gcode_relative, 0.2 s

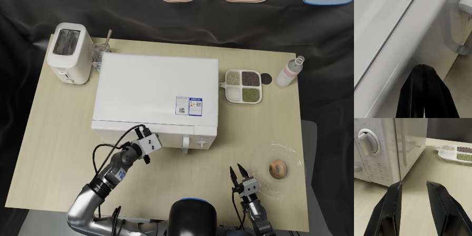R 244 -161 132, 90 42 -14, 42 -91 0, 26. L 310 137 229, 62 -50 -60, -77 -52 -37, 0. Camera 76 56 1138, 32 1 -95, 8 -100 1

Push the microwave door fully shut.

T1 G91 G1 X0.0 Y0.0 Z0.0 A0.0 B0.0 C0.0 S25.7
T2 G91 G1 X-0.2 Y0.0 Z0.4 A-0.2 B0.1 C-0.2 S0.0
